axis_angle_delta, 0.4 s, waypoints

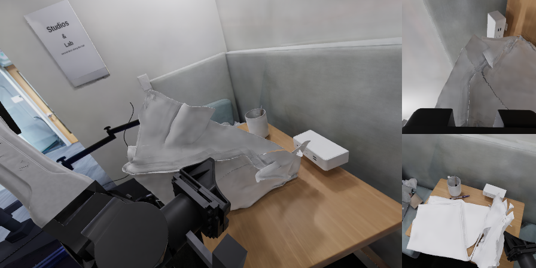R 331 -102 267, 88 43 -20, -29 16 -94, 13. Camera 307 -357 477, 12 87 -47, 87 -32 -37

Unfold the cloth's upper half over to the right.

position: -0.6 -3.8 -2.4; rotation: 0.59 0.29 -0.76 4.1; gripper: 0.0
